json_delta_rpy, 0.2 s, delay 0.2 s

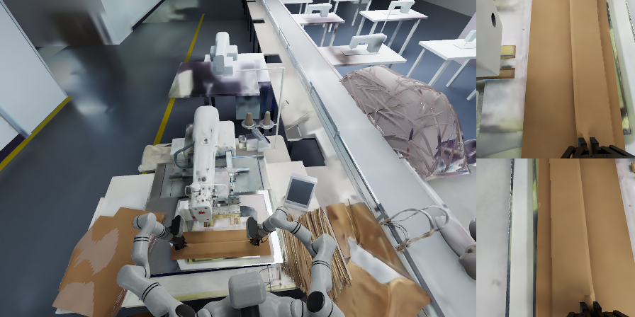R 354 -56 46, 2 34 -94, 100 -4 1, 9. L 370 313 44, 0 -34 -94, -100 3 -1, 9. Camera -50 35 1207, 66 -4 -75, -9 -100 -2

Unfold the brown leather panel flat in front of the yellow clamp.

{"right": {"position": {"x": -1.1, "y": 0.1, "z": 38.6}, "rotation": {"roll": -0.4, "pitch": -1.7, "yaw": 0.1}, "grip": 0.00}, "left": {"position": {"x": -1.5, "y": 0.0, "z": 38.7}, "rotation": {"roll": 0.1, "pitch": -2.0, "yaw": 0.1}, "grip": 0.00}}
